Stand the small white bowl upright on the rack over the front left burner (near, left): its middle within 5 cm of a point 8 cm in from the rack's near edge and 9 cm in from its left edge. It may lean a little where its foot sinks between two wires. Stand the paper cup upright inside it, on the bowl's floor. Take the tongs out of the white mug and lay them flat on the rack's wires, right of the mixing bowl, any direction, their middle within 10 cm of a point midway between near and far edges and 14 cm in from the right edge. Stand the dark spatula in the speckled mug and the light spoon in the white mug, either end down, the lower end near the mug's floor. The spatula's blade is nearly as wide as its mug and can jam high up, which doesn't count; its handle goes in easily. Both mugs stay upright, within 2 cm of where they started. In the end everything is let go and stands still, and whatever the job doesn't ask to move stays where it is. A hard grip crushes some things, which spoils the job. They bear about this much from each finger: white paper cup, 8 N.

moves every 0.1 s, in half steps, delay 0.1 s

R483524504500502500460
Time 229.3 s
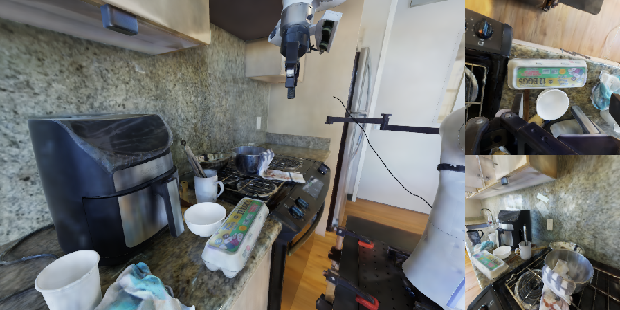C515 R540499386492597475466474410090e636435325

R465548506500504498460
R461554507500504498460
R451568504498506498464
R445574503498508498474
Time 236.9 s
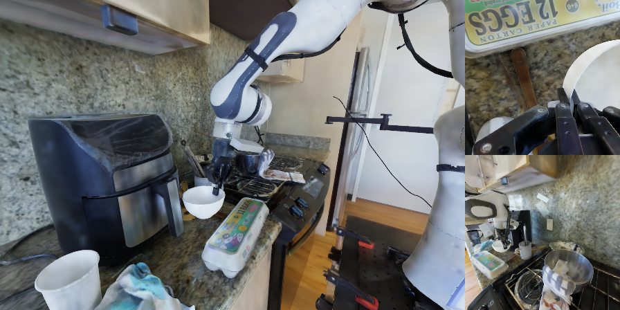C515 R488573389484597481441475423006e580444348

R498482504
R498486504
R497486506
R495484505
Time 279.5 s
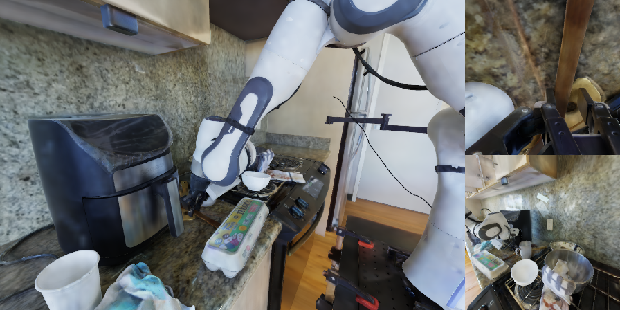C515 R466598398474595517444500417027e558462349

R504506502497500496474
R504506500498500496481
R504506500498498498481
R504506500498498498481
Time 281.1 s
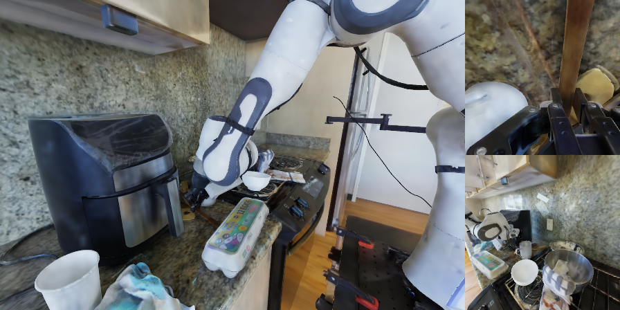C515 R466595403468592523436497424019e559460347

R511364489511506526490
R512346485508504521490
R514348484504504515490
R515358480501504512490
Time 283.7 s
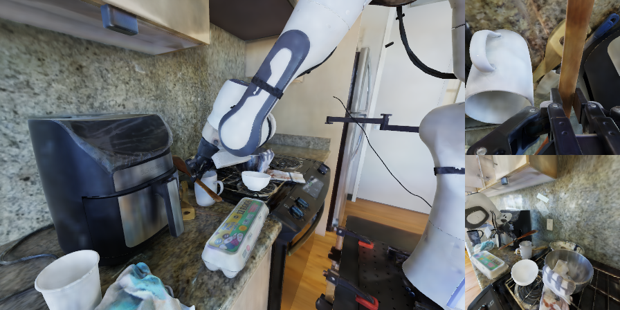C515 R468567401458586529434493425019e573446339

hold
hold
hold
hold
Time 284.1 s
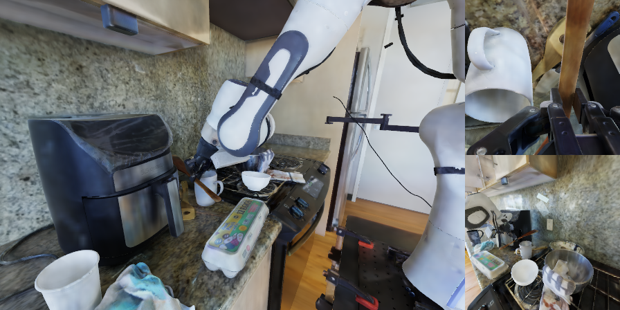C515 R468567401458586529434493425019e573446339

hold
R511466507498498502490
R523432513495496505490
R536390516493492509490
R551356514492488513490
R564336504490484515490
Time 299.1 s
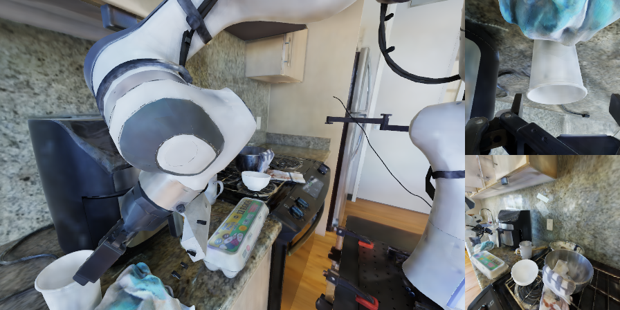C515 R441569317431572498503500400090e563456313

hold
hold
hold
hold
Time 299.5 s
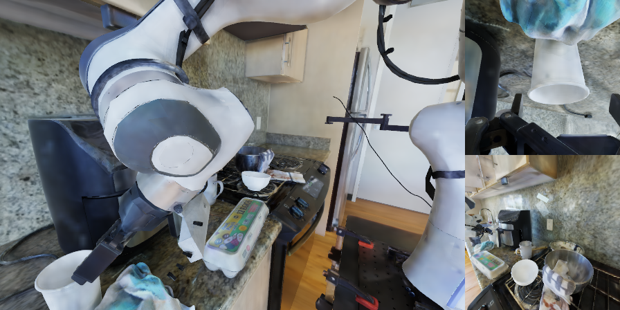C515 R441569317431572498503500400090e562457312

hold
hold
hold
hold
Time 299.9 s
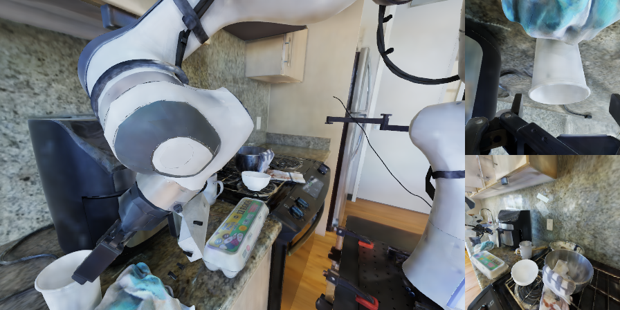C515 R441569317431572498503500400090e562457312

R492522499
R480546500
R468566500
R456580499
R448576500
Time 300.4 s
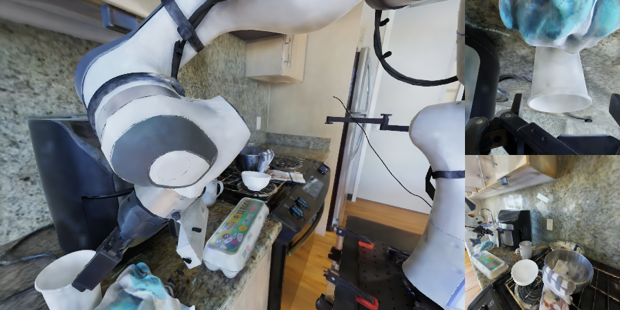C515 R440574317432573498503501400090e560460311

R443568501
R445550501
R449536502
R458522501
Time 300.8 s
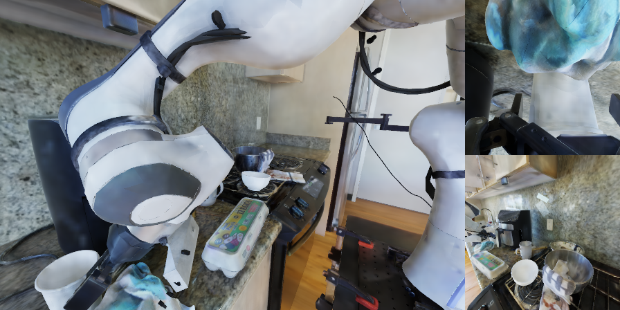C515 R434584317432574499503501400090e553468309

R466514500
R474510499
R478508499
R484506500
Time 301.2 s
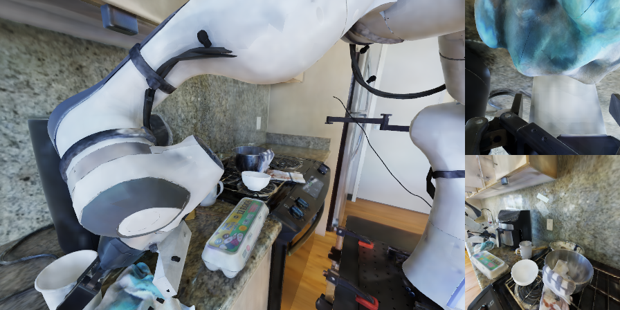C515 R430586317432573499503501400090e551472310

R490506501
R492504501
R494504501
R496504502498500502487
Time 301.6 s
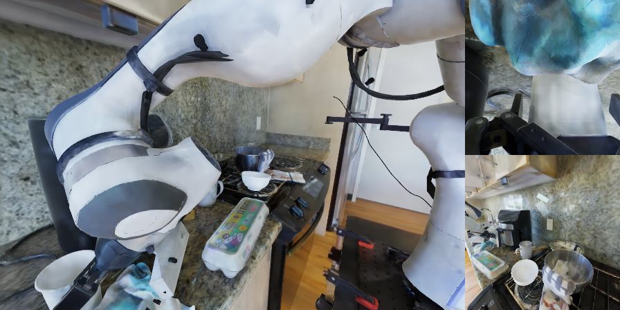C515 R429586317431573498503500400090e550473310

R498502502498500502487
R498502500498500502490
hold
hold
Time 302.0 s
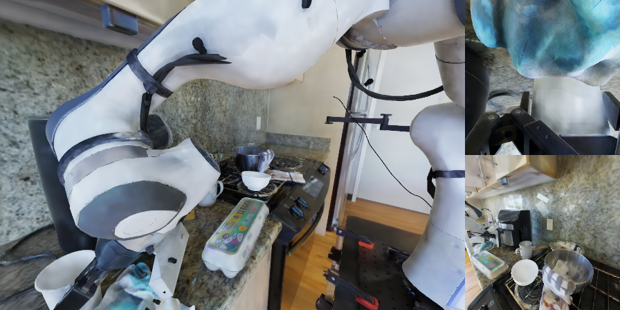C515 R429587317431573498503500400077e550473310

hold
hold
hold
hold
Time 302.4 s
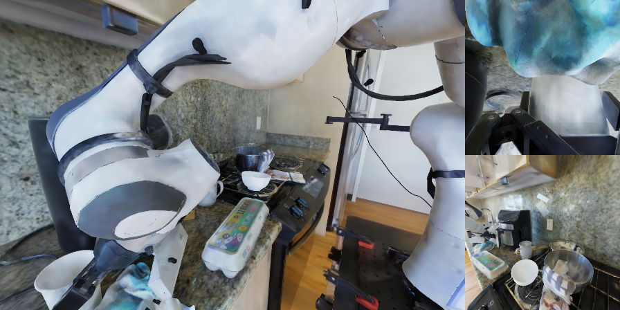C515 R428587317431572497503499400076e550473310

hold
R496494500
R490488499
R486476498
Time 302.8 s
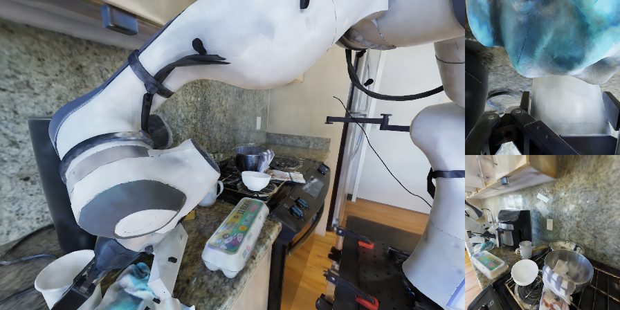C515 R428586317430572497502499400076e550473311

R482468500
R488456503
R494444503
R505432507
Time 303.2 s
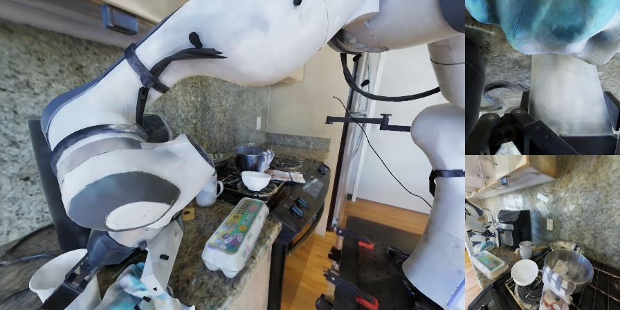C515 R426584316430571497503498400076e549473313

R513422508
R521418509
R529420510
R529440508
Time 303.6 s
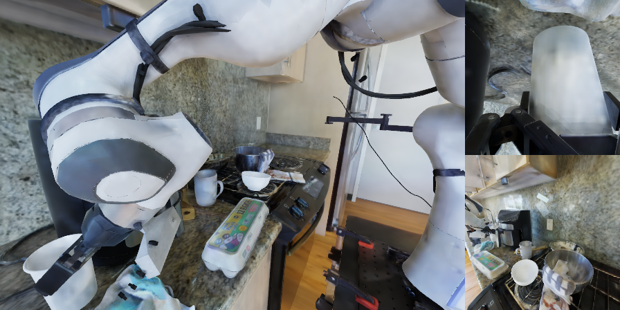C515 R425574317430571497502498400076e551469317

R530462506504496497500
R526480503505496495500
R524490501505496495500
R522492501504496497500e514482502
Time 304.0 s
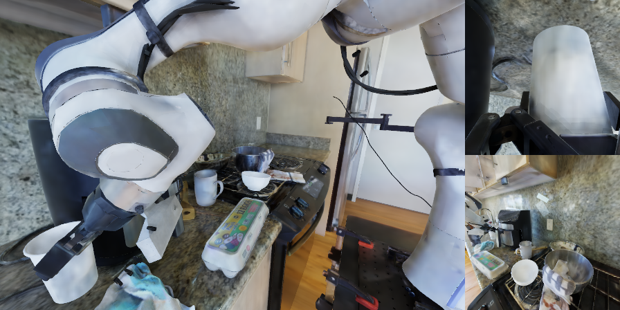C515 R426570318430571497501497400076e552466320

R520492502506496497500e514482498
R516490502
R513490495
R508490497
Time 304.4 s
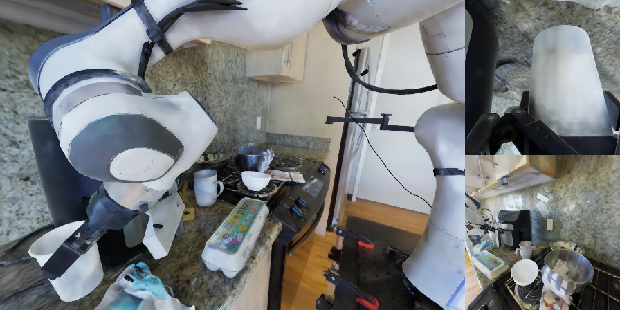C515 R428570318431572497504500400076e553465320

R504494500
hold
R498504504
R496506502
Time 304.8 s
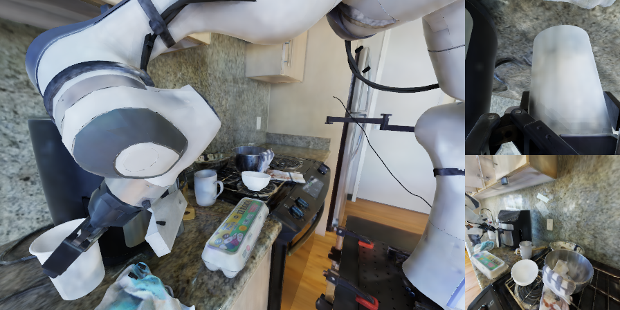C515 R429568318431572497503500400076e554463320

R496504502
R494504501
R494504501
R494504501
R494504501
R494504499
R494504499
R494502497
R494502497
R494500497
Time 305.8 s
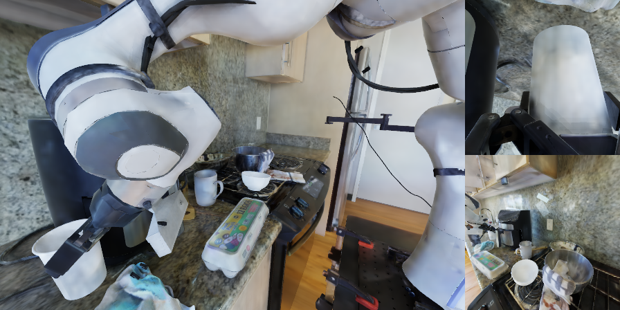C515 R429569318431573498503500400076e554464320

R494498497
R494498499
hold
hold
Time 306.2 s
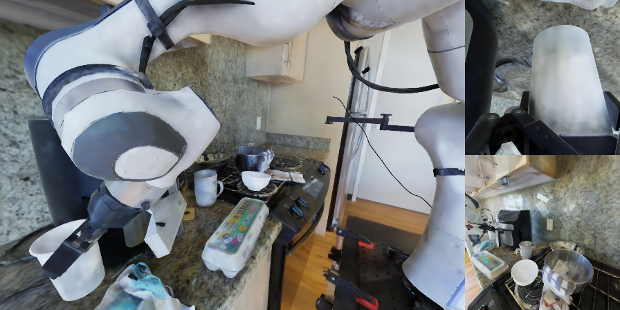C515 R428569318431572498503500400076e554464320

hold
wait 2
R522484499500496502500
R543468495500490504500
R574444491497482508500
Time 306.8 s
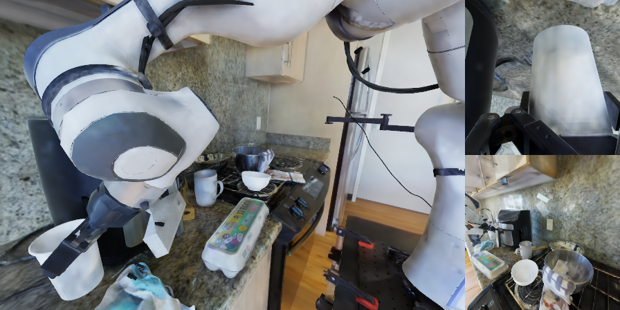C515 R428569318431572498504500400076e555463320

R607422485497476510500
R634406492497474510500
R617420496497480508500
R629422503495478507500
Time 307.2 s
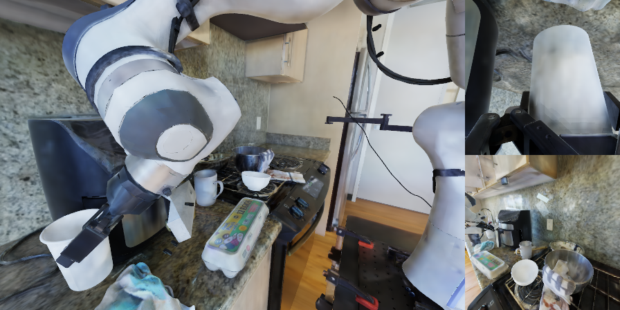C515 R436561318428569492513501401076e563455319

R625440515495478507500
R628452528497478506500
R626458539499478506500
R599466530500484504500
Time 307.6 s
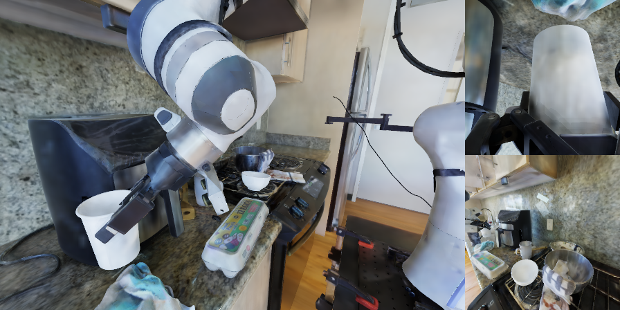C515 R449554321428567485520500402076e577444323

R595470534500484504500
R594474538498486504500
R599478548498486504500
R586480541496488503500
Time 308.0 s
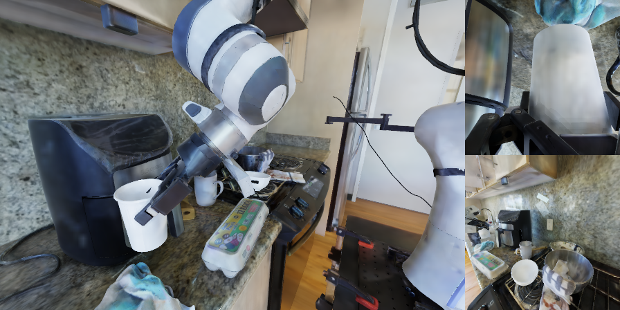C515 R459551327428567481526501403076e587439327

R587476545496490503500
R587476547496490502500
R592474553498492502500
R579476544498494504500
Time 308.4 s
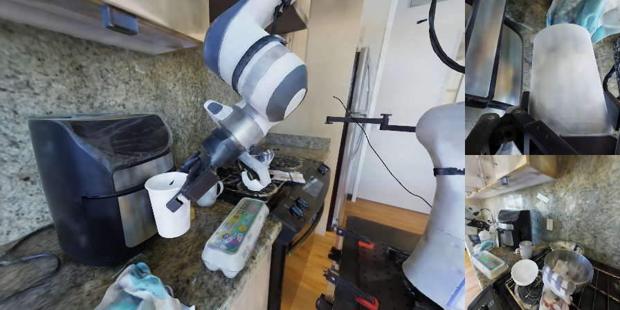C515 R469551336429567478530501405076e595436330

R579476546496496503500
R578476552496496503500
R583476560
R571478549
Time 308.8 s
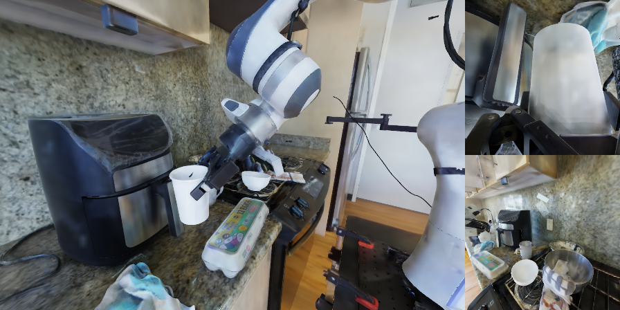C515 R477549345430568477531500405076e603434332

R570476553498500504500
R568476555498502504500
R571476563498504504500
R560478552496504503500
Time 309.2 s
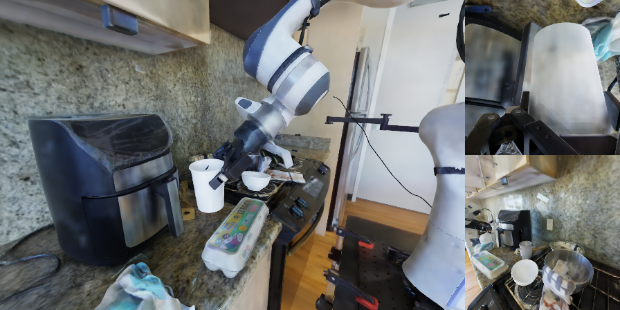C515 R486548356430568479529501404076e610433334

R558478555496506503500
R557478559498508504500
R558480567498510504500
R550480554498508504500
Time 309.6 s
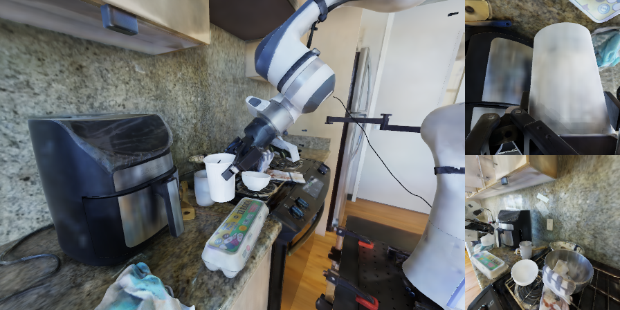C515 R492547365429568482526500403076e615433335

R549480558498508504500
R551480563498510504500
R554480571498512504500
R545482558498510504500
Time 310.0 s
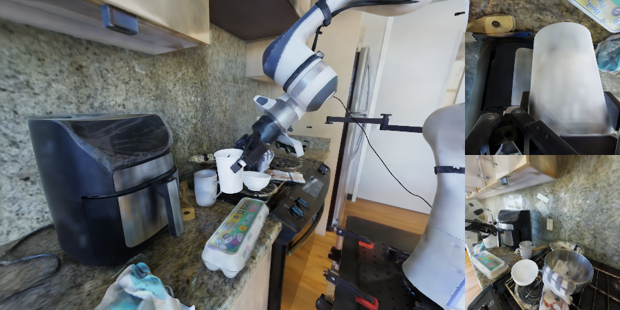C515 R498547378429569487519500402076e619433336

R545482558498510504500
R547482562498512504500
R550480570498514504500
R543480558498510504500
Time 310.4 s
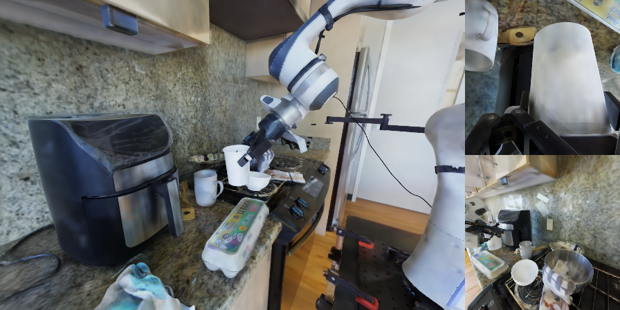C515 R503546388428569491513500401076e620433337

R541482559498512504500
R540482565498512504500
R541484575498514504500
R531484560500512504500
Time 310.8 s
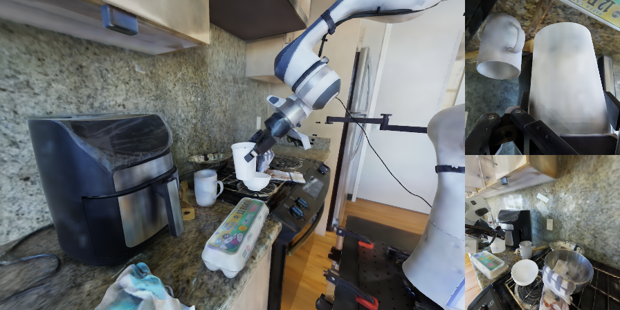C515 R509546398428570496506500400076e622433337

R528490566500514504500
R528496572500516504500
R530502584500518502500
R531512596500522502500
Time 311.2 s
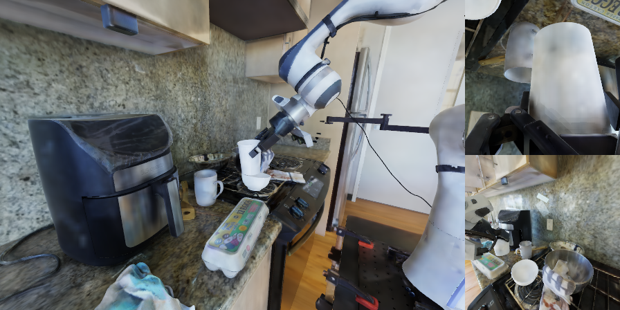C515 R514545408428569501498500400076e622433338

R526518600500524502500
R521520595500524502500
R517524591502522502500
R514524582504520502500
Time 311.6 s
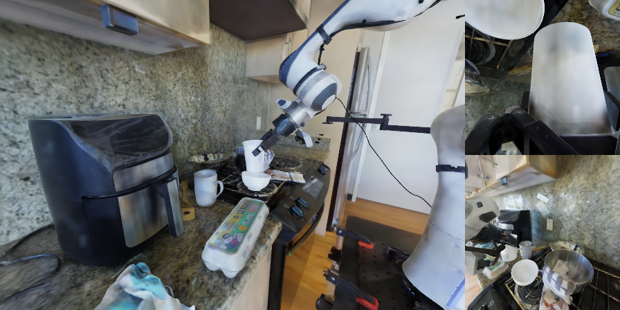C515 R519548421429570509486498401076e617434341

R511524574504518502500
R508520563504516500500
R506512551504512502500
R503508545504510502500
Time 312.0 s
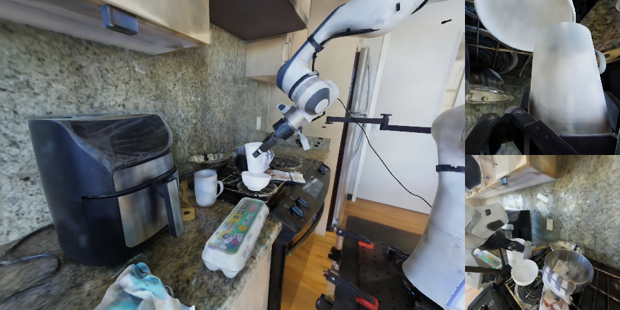C515 R521552430431570515476498403076e610434344

R503504539506508503500
R504502535506508503500
R504502531506506503500
R506502531506506503500
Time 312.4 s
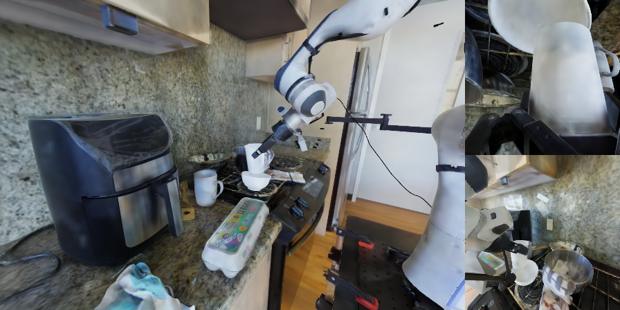C515 R522554434432571518472498404076e606435346

R506502531506506503500
R507500529506506503500
R503498523506504503500
R502496516504502502500
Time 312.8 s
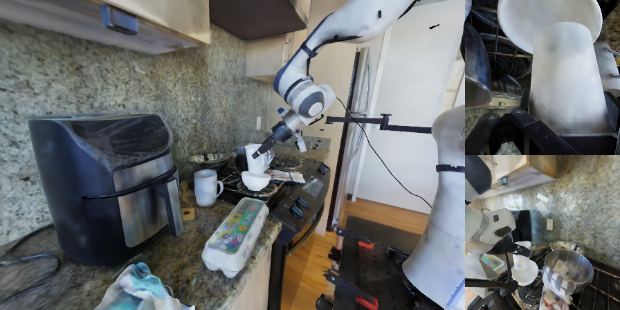C515 R522555437432571520470498405076e604436347

R503494512
R503494510
R503492510
R501492508
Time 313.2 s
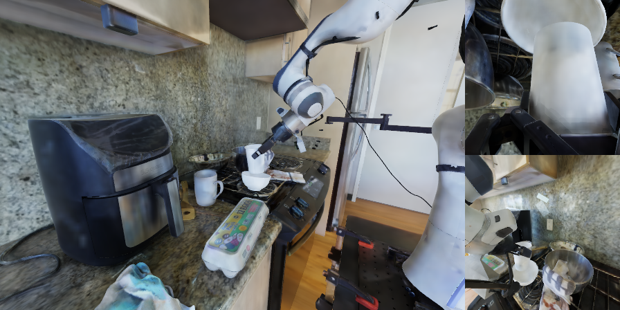C515 R522555438432571521469499405076e604436347

R499494506
hold
hold
hold
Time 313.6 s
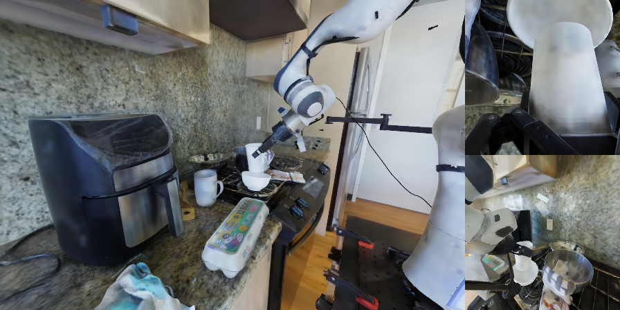C515 R523555439432570522469500405076e604436347

hold
hold
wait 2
R502520498502500504500
R502538498503500506500
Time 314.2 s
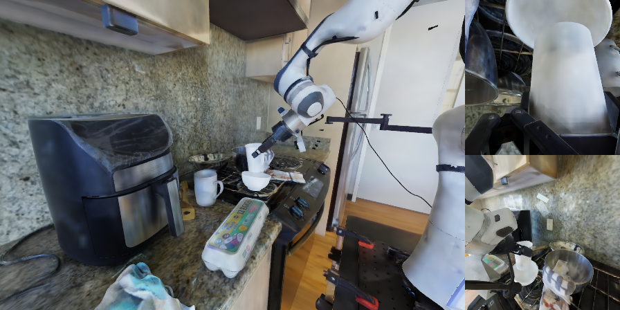C515 R522555439431569522469499405076e603436347

R504558498503500508500
R506572497503500506500
R508560497
R506556497
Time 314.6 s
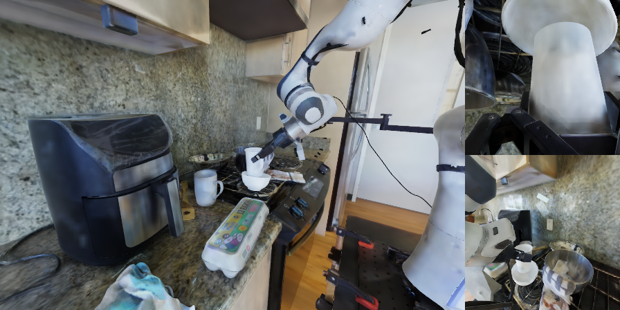C515 R522562438428565524469500405076e599437350

R504546498
R502538498500500500500
R502534502
R504530502
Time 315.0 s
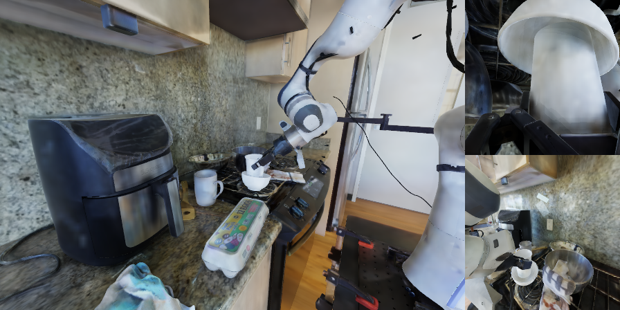C515 R522567438427565523469499405076e595439352

R503528504
R503522504
R502522502
R502522502
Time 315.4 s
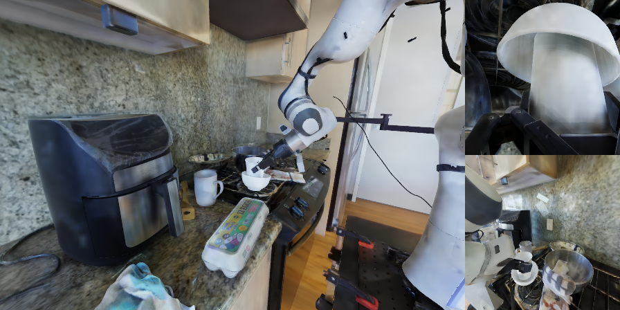C515 R522570438427564523469499405076e592440353

R502520502
R504520502
R504516500
R504512500
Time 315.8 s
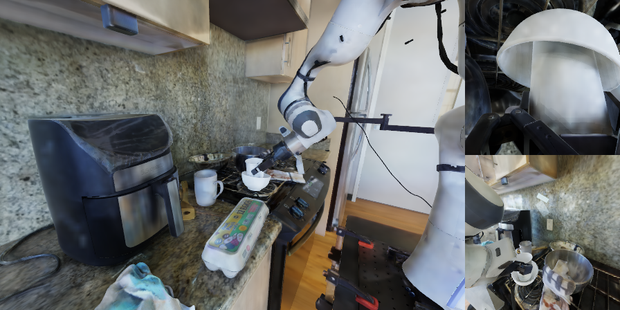C515 R522572438427564524469500405076e591441354

R502508500
R502508498
R502506498500500500513
R502508498500500500513
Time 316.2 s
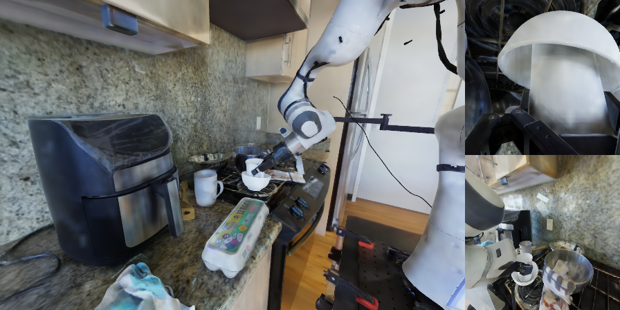C515 R522572438427564524469500405079e590441354

R502506498500500500510
R502506498
hold
hold
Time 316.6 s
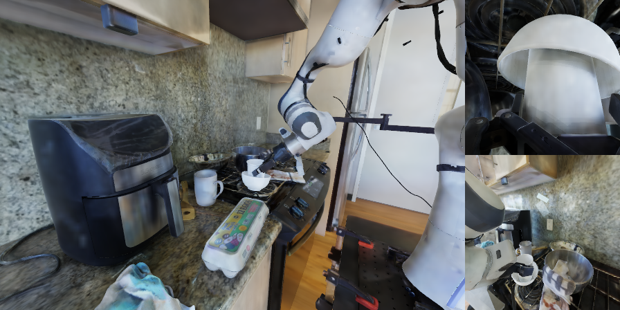C515 R523573438427564524469500405089e590442354

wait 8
R518490498
R536484498
R553462492
R563440479
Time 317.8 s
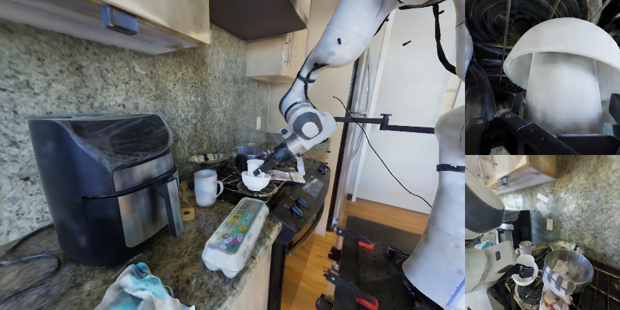C515 R525573440428564525468500405089e591441354

R556406470500494498500
R548380466503492494500
R527388461510482487500
R507404459517474480500
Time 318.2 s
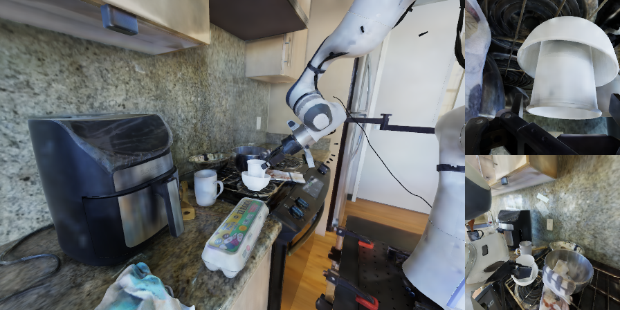C515 R532562438429566523473504404089e603437349

R493432455521468472500
R483454454524466467500
R481466459526466465500
R480470465526466465500
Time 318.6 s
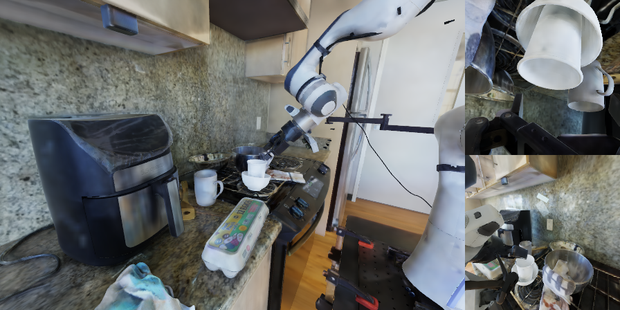C515 R530554434433572519490516402089e612434344

R477472475526466465500
R474472483528466467500
R465478492528466467500
R458482501528466469500
